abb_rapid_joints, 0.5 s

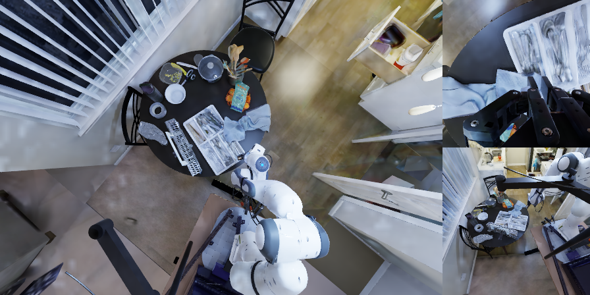R joints 9 40 13 -133 -4 181 -16, 473 237 268, 9 17 -98, -64 76 8, 13. Camera 390 368 1441, 5 2 -100, 44 -90 0
MoveAbsJ [9.5,39.7,13.2,-132.8,-3.9,180.7,-15.9], vmax, fine, tool0;
g_MoveTo 13.0;

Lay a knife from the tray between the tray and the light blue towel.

MoveAbsJ [9.5,68.7,14.8,-109.8,-12.5,180.5,-27.7], vmax, fine, tool0;
g_MoveTo 12.9;
